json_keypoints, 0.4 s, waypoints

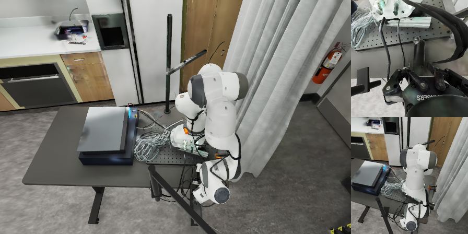R 21 -275 18, -15 53 -83, 98 -5 -21, 64. Camera -116 -743 1155, -1 64 -77, 100 2 0
{"arm": {"points": [38.9, -338.7, 117.7, -20.5, -272.4, 26.9, 61.7, -276.7, 9.0]}}

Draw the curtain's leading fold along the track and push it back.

{"arm": {"points": [64.7, -339.3, 203.4, 11.1, -268.3, 112.7, 92.7, -275.5, 97.2]}}
